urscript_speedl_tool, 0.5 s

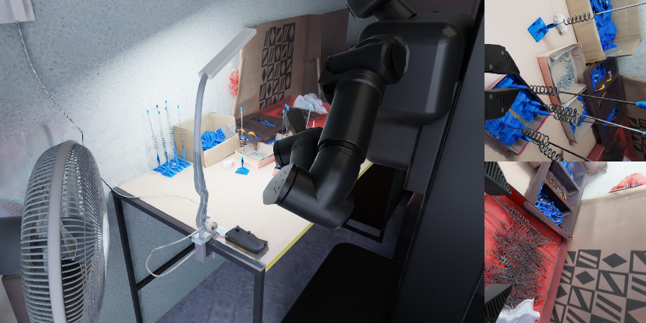R 354 476 1518, -79 58 20, 24 1 97, 108. L 139 558 1045, -25 65 72, 93 -5 36, 19. Camera 626, 0 47 88, 100 -1 0

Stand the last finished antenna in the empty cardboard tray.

speedl(in_tool([0.000, 0.000, 0.000, 0.00, 0.00, 0.00]), a=5) # right
rq_move(0) # right
speedl(in_tool([0.022, -0.132, 0.037, -0.19, -0.01, 0.21]), a=5) # left
rq_move(176) # left
